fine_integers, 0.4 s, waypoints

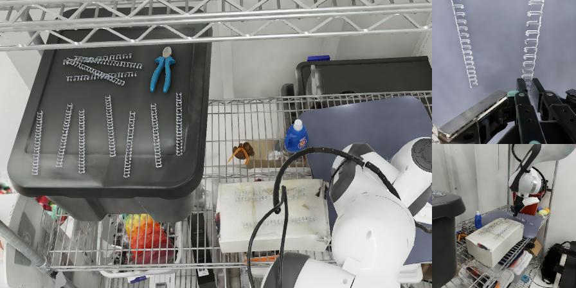R 710 -369 71, 30 -7 -95, 21 98 0, 12. Camera 149 -4 1150, 54 7 -84, 4 -100 -6
71035,-36946,7144,2997,28103,-533,1191

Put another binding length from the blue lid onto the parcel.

67665,-27064,17144,-6083,27873,879,35
